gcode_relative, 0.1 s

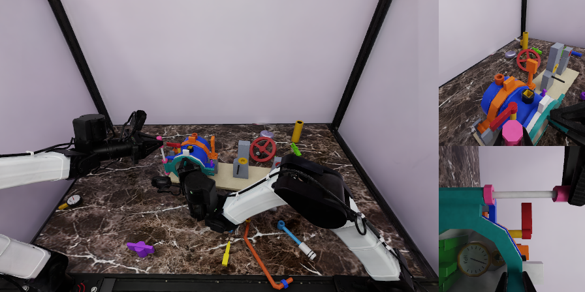R 321 106 148, 94 34 1, 0 -1 100, 13. L 348 187 210, 54 -80 -25, -83 -56 -1, 14. Camera -173 -25 634, 76 3 -65, 2 -100 -2

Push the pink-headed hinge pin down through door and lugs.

T1 G91 G1 X0.0 Y0.0 Z0.0 A0.0 B0.0 C0.0 S0.0
T2 G91 G1 X0.3 Y-0.1 Z-1.6 A0.0 B0.0 C0.0 S0.0
